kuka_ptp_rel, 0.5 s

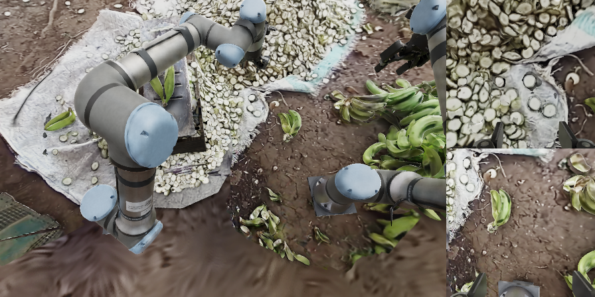R joints -99 -70 -102 -101 105 -10, 315 -535 437, -1 26 -97, 0 -97 -26, 87. L joints -128 -118 -76 -63 93 -12, 506 -131 287, 20 -10 -97, -44 -90 0, 60. Camera -164 28 1032, 39 -2 -92, -8 -100 -1

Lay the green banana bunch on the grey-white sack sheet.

R: GRIP(87.6)
L: PTP_REL {A1 -11.25, A2 -9.89, A3 2.32, A4 9.63, A5 5.69, A6 -13.58}
L: GRIP(60.0)
